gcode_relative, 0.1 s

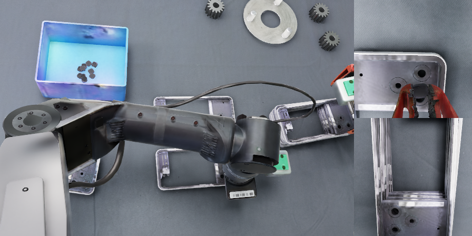R 373 -263 109, -2 19 -98, 100 9 0, 93. L 270 -34 30, 1 -19 -98, -100 0 -1, 9. Camera 163 197 696, 31 -19 -93, -9 -98 17

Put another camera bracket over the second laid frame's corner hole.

T1 G91 G1 X0.0 Y0.0 Z0.0 A0.0 B0.0 C0.0 S94.0
T2 G91 G1 X0.0 Y-1.0 Z-1.3 A0.0 B0.0 C0.0 S0.0
